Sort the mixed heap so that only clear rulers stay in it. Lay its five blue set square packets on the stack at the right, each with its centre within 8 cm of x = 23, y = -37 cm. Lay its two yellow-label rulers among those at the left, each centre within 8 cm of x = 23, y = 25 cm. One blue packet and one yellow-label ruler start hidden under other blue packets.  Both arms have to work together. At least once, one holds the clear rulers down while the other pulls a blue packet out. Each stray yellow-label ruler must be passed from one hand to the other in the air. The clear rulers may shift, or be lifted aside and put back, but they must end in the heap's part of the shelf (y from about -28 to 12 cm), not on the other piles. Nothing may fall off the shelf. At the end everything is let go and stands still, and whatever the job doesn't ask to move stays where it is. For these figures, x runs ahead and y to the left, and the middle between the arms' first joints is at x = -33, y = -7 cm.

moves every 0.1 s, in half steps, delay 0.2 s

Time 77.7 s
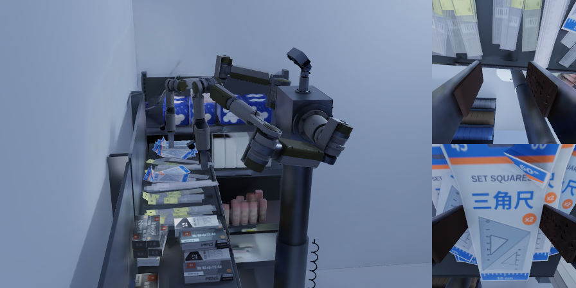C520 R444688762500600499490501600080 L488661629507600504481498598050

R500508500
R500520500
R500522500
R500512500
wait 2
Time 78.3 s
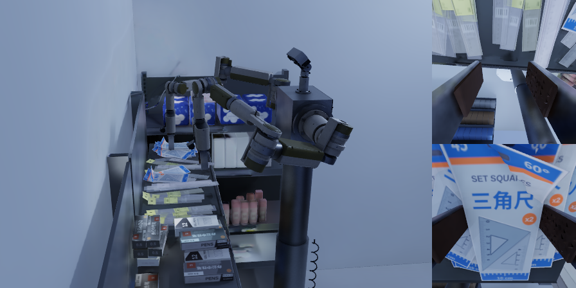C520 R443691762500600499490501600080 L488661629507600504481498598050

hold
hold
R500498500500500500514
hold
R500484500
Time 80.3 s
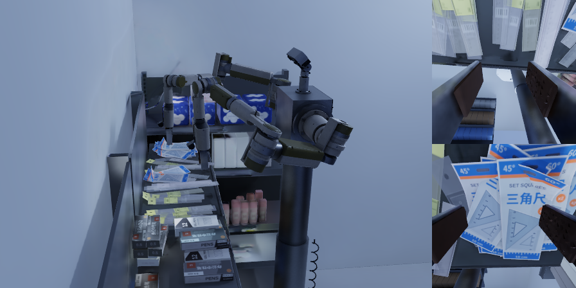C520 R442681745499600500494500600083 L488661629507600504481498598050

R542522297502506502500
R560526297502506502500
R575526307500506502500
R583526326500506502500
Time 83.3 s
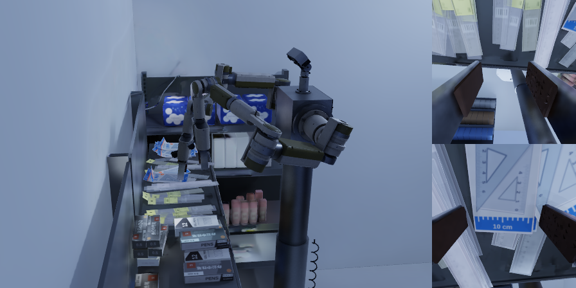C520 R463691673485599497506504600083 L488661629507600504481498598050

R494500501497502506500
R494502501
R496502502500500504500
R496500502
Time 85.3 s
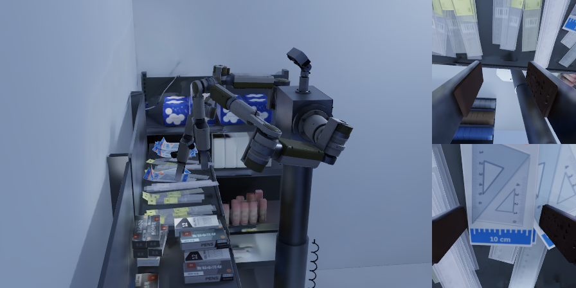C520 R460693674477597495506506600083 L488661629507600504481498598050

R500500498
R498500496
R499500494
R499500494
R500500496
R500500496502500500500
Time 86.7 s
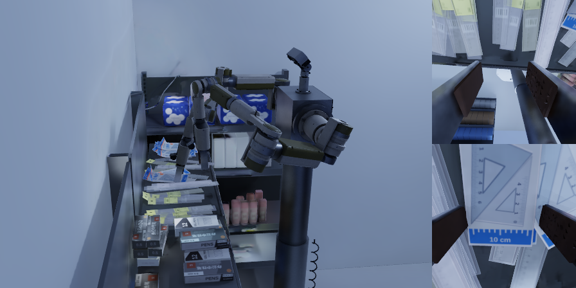C520 R460694673477597504507498600083 L488661629507600504481498598050

hold
hold
hold
hold
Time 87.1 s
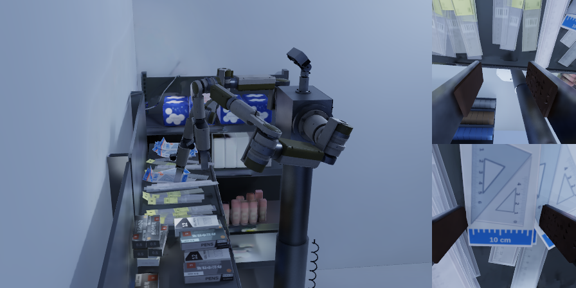C520 R460694673477597507507495600083 L488661629507600504481498598050

R502500504
R501500506
R499500506
R501502506
R501502506
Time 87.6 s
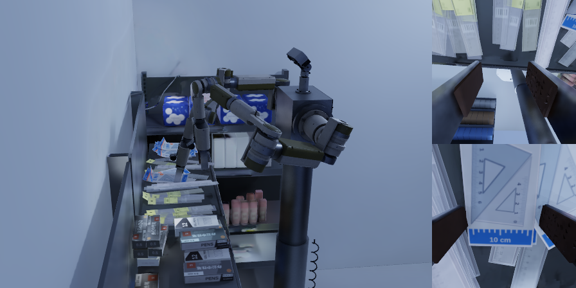C520 R460694673477597506507495600083 L488661629507600504481498598050

R499500506
R500494504
R500486502
R500488496
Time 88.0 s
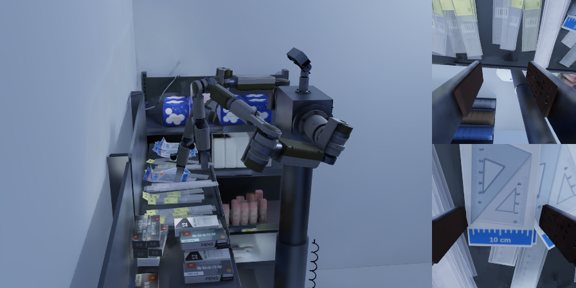C520 R460694674478597506507495600083 L488661629507600504481498598050

R499492492498502500500
R499496494
hold
hold
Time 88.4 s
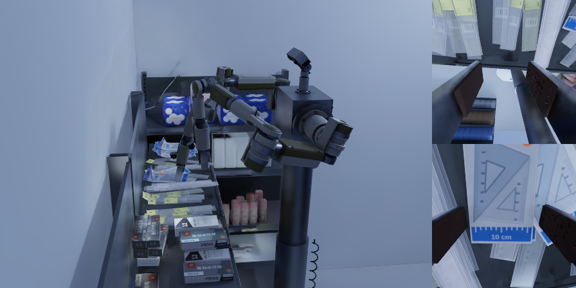C520 R460692674478597506507495600083 L488661629507600504481498598050

hold
R500502498502500500500
R500502496506500501500
R501502494506498501500
R500502496506498499500
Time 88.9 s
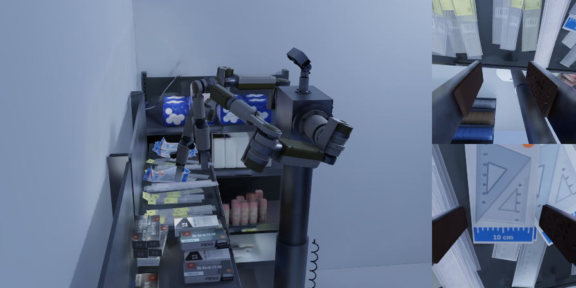C520 R460692673478597507508494600083 L488661629507600504481498598050

R500504496506500499500
R502502498502500500500
hold
hold
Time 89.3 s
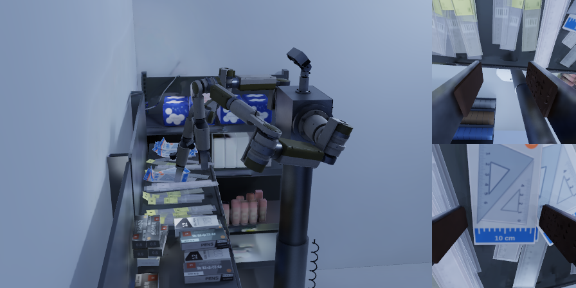C520 R460692672478597510507491599083 L488661629507600504481498598050

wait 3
R498502498500500502500
R498504498499500506500
R500506498
R500506500500500504500
hold
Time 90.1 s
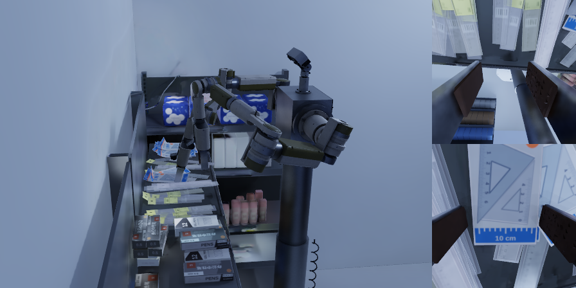C520 R460693672476597510507491599083 L488661629507600504481498598050

R500502500
R500504500
R500506500
R500500500
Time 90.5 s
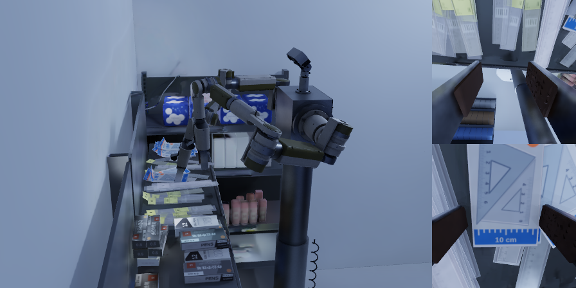C520 R460694672475596510507491599083 L488661629507600504481498598050

R500500500
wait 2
R500500502
R500498502
R500498502
R500500504
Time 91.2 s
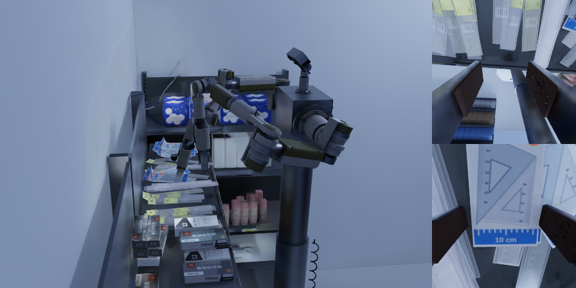C520 R460694672474596510507491599083 L488661629507600504481498598050

R500502502498500500500
R500504502494500501500
R500504502
R500504502
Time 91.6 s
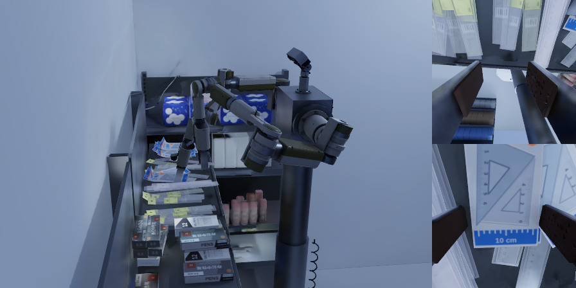C520 R460694673474596509507492599083 L488661629507600504481498598050

hold
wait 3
R500502500502502500500
hold
hold
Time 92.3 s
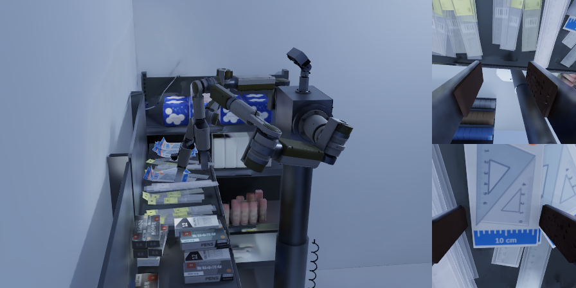C520 R460694673473596509507493600083 L488661629507600504481498598050

hold
hold
R500500500502500498492
R500500500504502498492
hold
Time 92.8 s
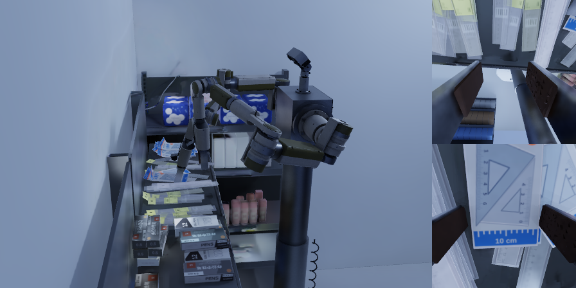C520 R460694673474596510507492599079 L488661629507600504481498598050

hold
R500490500
R500480500
R526464517
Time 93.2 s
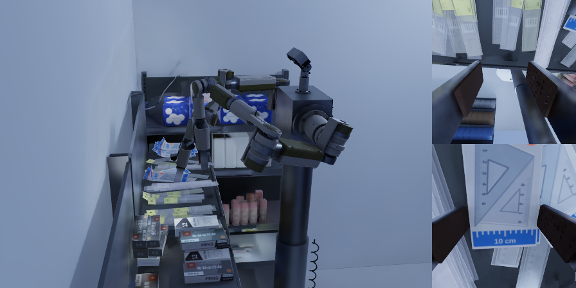C520 R460694673475596511508491599077 L488661629507600504481498598050

R551452534
R556448542
R556448542
R529468525
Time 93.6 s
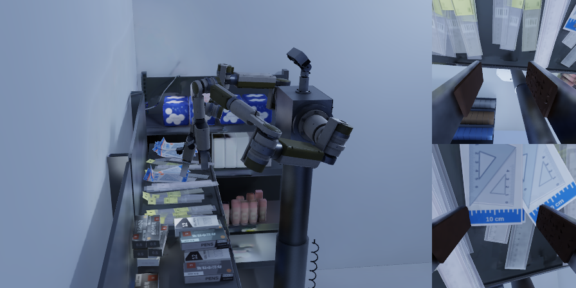C520 R468687677475596511508491599076 L488661629507600504481498598050

R503490508
hold
hold
hold
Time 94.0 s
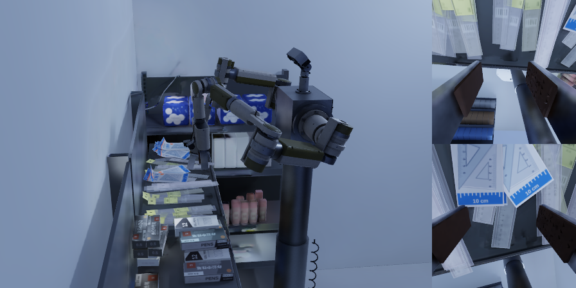C520 R473681681475596511508491599076 L488661629507600504481498598050

R496506496498498498500
R484520480497498494500
R469536467495498489500
R466546462495498489500
R471546469497500490500
R482532480497500492500
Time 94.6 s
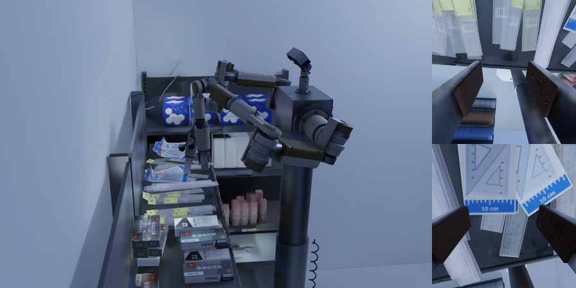C520 R468686677480598508506493600076 L488661629507600504481498598050

R495514491
hold
hold
hold
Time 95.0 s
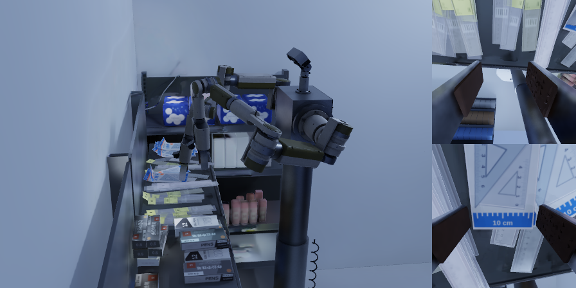C520 R465691673484598506506495600076 L488661629507600504481498598050

hold
R502500500496500500508
R502502500492500499508
R502502504492500497500
R504502504490500497500
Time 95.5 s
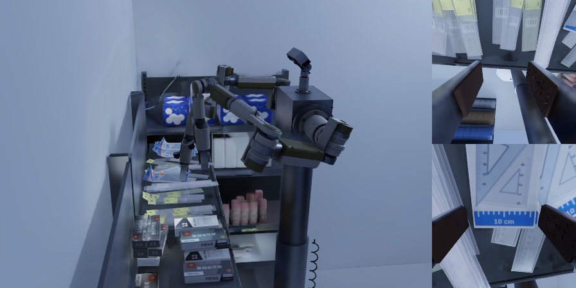C520 R465692673484599503506497600083 L488661629507600504481498598050

R504502504490500497500
R504500504492500497500
R502502502494500497500
R502504502494500499500
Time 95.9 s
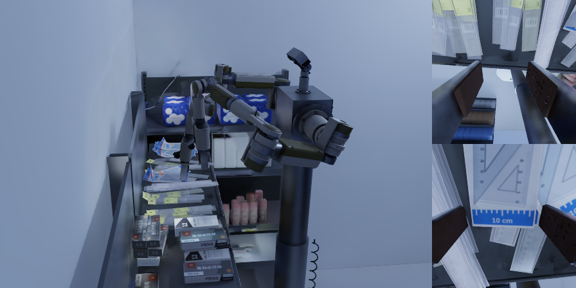C520 R466692674486599498505503600083 L488661629507600504481498598050

R502504502
R502504502496500498500
R502504500
R502504500
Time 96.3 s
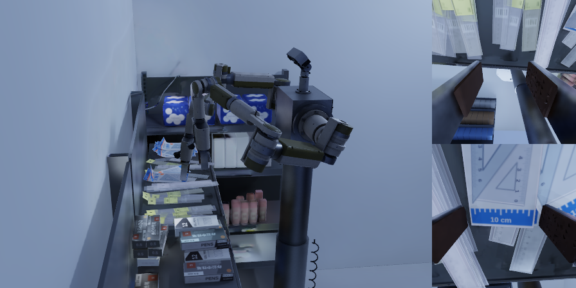C520 R466692674487599495505506600083 L488661629507600504481498598050

R502506498
R502504500
R500500500
R500500500
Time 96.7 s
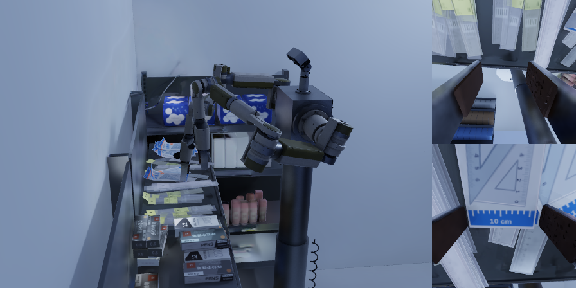C520 R466693674488599494506507600083 L488661629507600504481498598050

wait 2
R500500498
R500498496
R501498494
R498500496
R500500496
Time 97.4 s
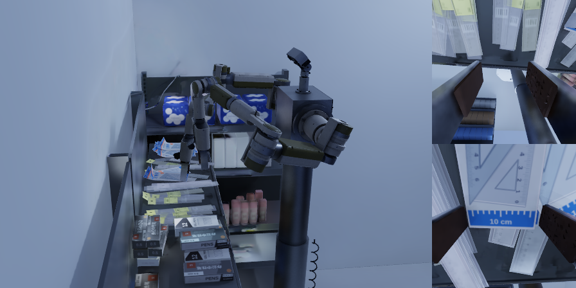C520 R466693674488599494506507600083 L488661629507600504481498598050

R500500496502500500500
R500502496
R500504496506500501500
R500504498510500499500
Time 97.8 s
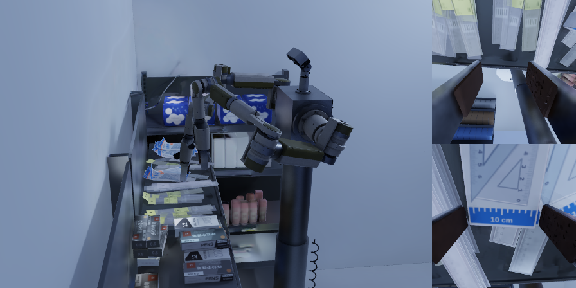C520 R466693673488599495506506600083 L488661629507600504481498598050

R502504496508498499500
R502504496508500499500
R500506498510500499500
R502506496508500499500
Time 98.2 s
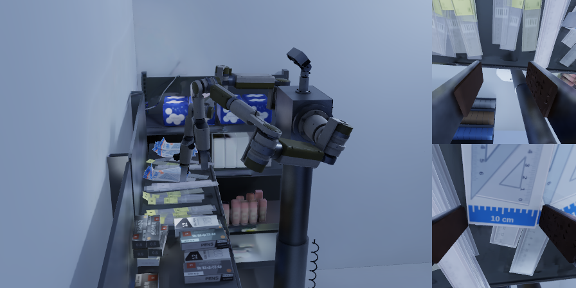C520 R466694673488599500506500600083 L488661629507600504481498598050

R502504498
hold
hold
hold
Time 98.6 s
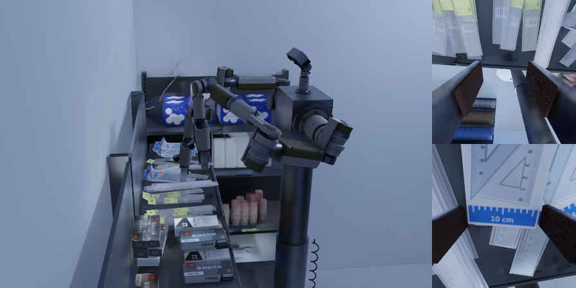C520 R466695673488599505506495600083 L488661629507600504481498598050

hold
R500496500
R500490500
R498492500503502506500
R496496500505506513500
R496498498502506514500
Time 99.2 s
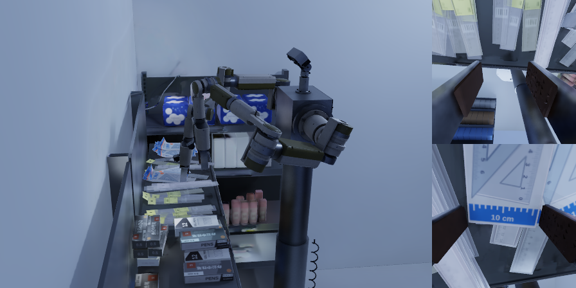C520 R466694673488599505506495600083 L488661629507600504481498598050

R496498498502506514500
R498500500501504508500
hold
hold
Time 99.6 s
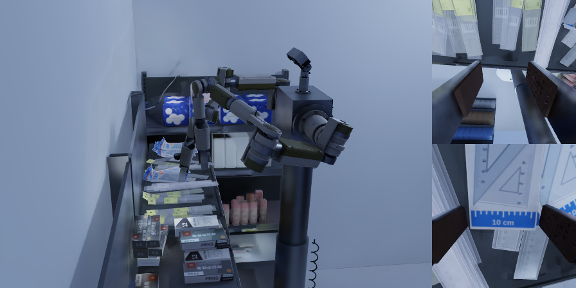C520 R465693672478597508511494599083 L488661629507600504481498598050

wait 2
R500502500
R500504500500502500500
R500506500
R500506500
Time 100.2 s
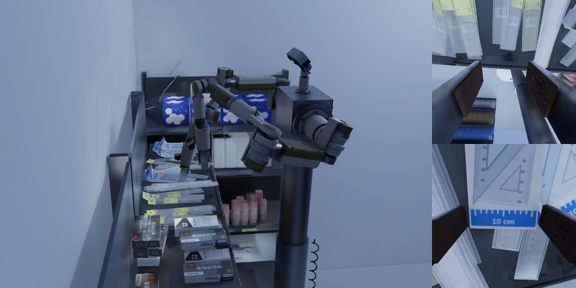C520 R465694672478597508512494599083 L488661629507600504481498598050

R500504500
R500500500
hold
hold
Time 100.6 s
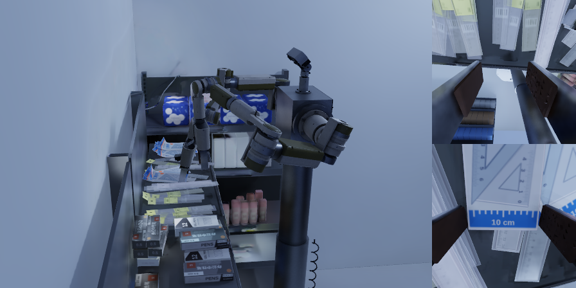C520 R465694673478597509512494599083 L488661629507600504481498598050

hold
R500500500498500500500
R500500500496498502500
hold
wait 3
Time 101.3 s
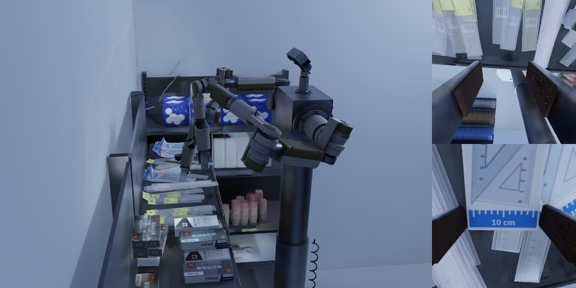C520 R465694673478597507512495599083 L488661629507600504481498598050

hold
hold
R500502500496500500500
R500502500494500499500
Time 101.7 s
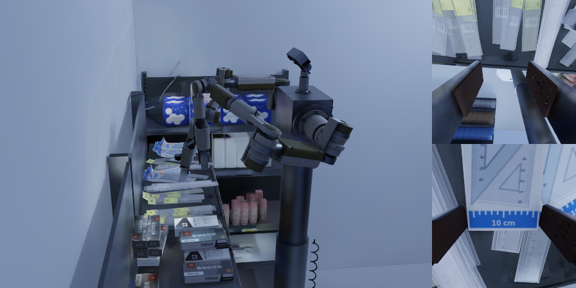C520 R465694673478597507512496599083 L488661629507600504481498598050

hold
hold
hold
hold
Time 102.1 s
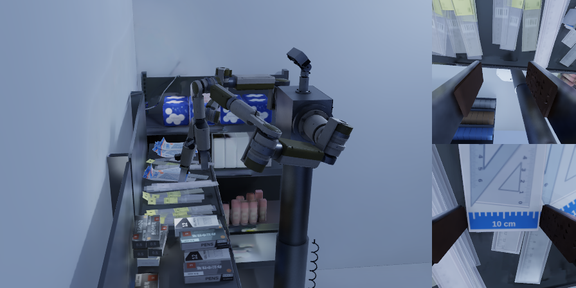C520 R465694673478597505512498599083 L488661629507600504481498598050

R500500500500500500491
R500500500500500500491
R500500500500500500495
R500500500500500500495
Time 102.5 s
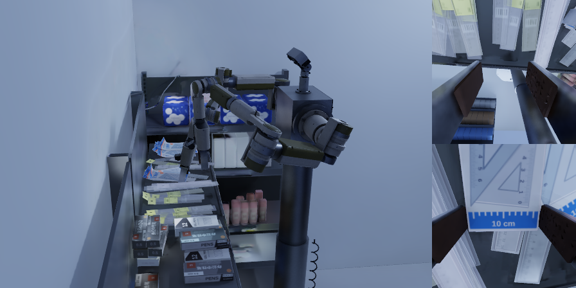C520 R465694673478597505512498599080 L488661629507600504481498598050

R500500500500500500495
R500500500500500500505
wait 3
R500490500
R500478500
R524464517
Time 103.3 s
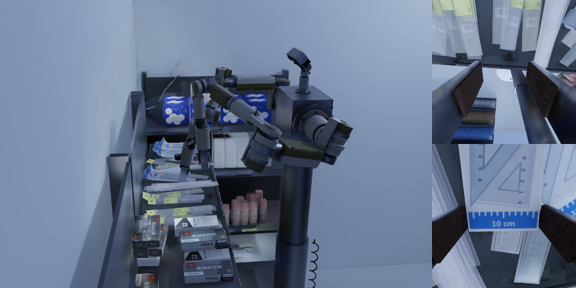C520 R465694673478597505511498599080 L488661629507600504481498598050

R551452534
R556448542
R556448542
R529468525
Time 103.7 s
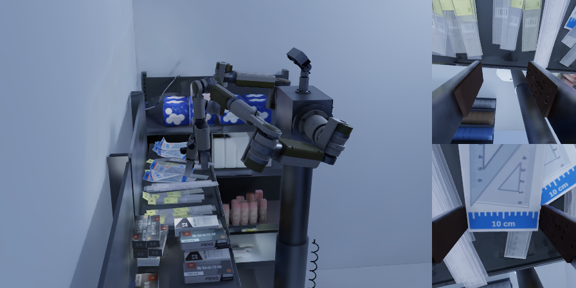C520 R472687677478598504512498599080 L488661629507600504481498598050

R503488508
hold
hold
hold
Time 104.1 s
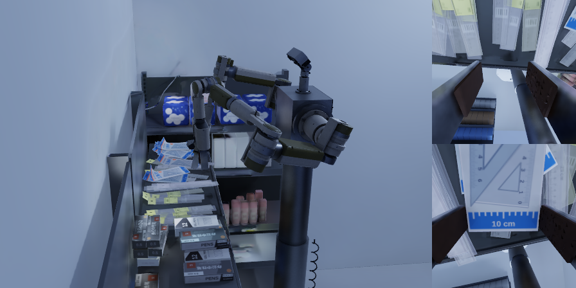C520 R478682681478597505512498599080 L488661629507600504481498598050

R495500508
R485500527500498500500
R470498557500494500500
R457498586498494498500
R452500610498494498500
R452502630500492500500
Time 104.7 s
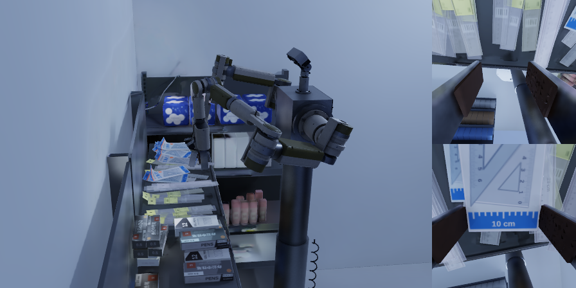C520 R472681692478598503508498600080 L488661629507600504481498598050

R458504644500492498500
R469508654500492498500
R481510657498492500500
R496514654498492498500
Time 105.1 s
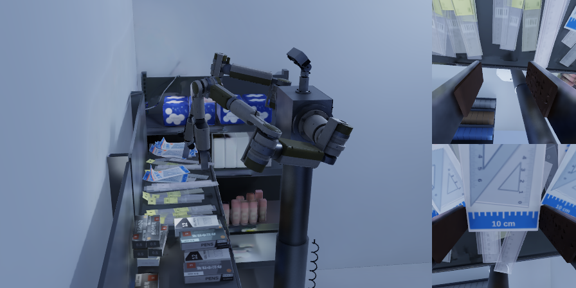C520 R464682720479598502500498600080 L488661629507600504481498598050

R507514646500492498500
R518514631500492500500
R524514613500492500500
R524514591
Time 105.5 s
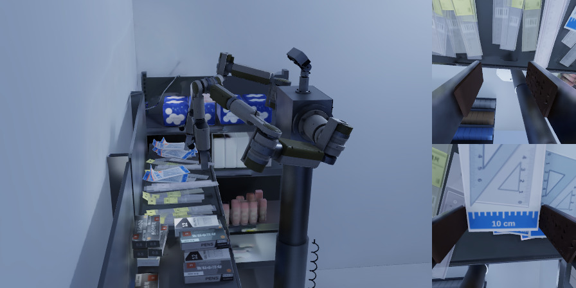C520 R465685747480598500494498600080 L488661629507600504481498598050

R521510565500498500500
R514506538
R504502517
hold
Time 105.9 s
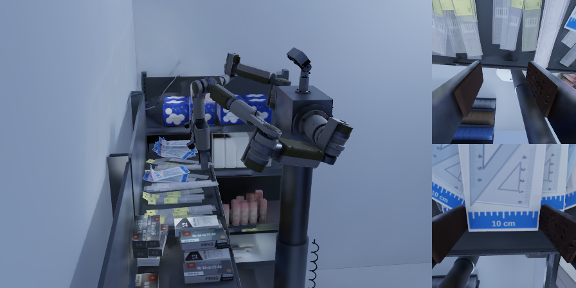C520 R469687763480598500490498600080 L488661629507600504481498598050

hold
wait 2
R500506500
R500518500
R500522500
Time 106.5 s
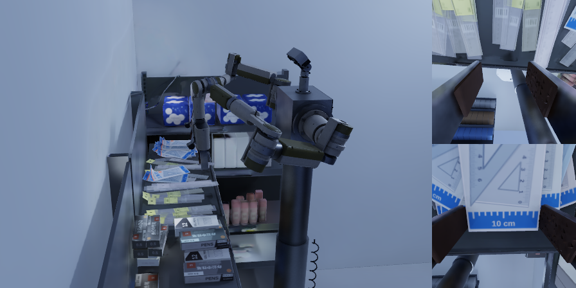C520 R470688765480598500490498599080 L488661629507600504481498598050

R502514500
hold
hold
hold
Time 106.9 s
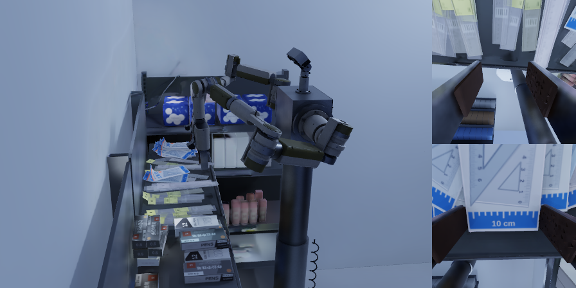C520 R470690764480598500490498599080 L488661629507600504481498598050

hold
R500498500500498500514
R500496500
R500484500
R500472500
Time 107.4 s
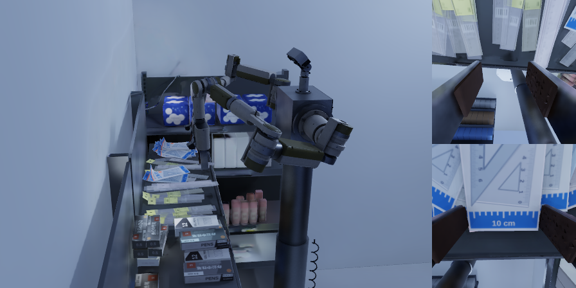C520 R470690765480598500489498599083 L488661629507600504481498598050

R498450500
R498434500
R498456498
R498486498
